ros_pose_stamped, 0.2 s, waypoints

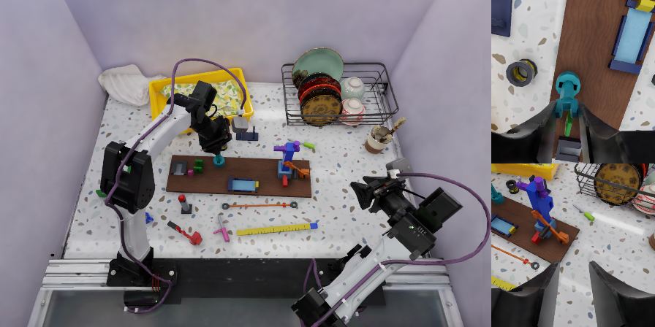R 191 -295 245, 88 41 -22, 43 -90 1, 32. L 376 93 112, 8 -48 -87, -99 -17 1, 24. Camera -159 8 966, 49 -1 -87, 0 -100 1
right_pose: {position: {x: 0.1907, y: -0.2954, z: 0.2454}, orientation: {x: -0.762, y: -0.173, z: -0.610, w: 0.133}}
right_gripper: {position: 0.0320}
left_pose: {position: {x: 0.3757, y: 0.0926, z: 0.1120}, orientation: {x: 0.740, y: -0.624, z: 0.192, w: 0.166}}
left_gripper: {position: 0.0238}

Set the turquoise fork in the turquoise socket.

right_pose: {position: {x: 0.1907, y: -0.2954, z: 0.2452}, orientation: {x: -0.762, y: -0.173, z: -0.610, w: 0.133}}
right_gripper: {position: 0.0330}
left_pose: {position: {x: 0.3697, y: 0.0966, z: 0.1083}, orientation: {x: 0.663, y: -0.706, z: 0.159, w: 0.192}}
left_gripper: {position: 0.0078}
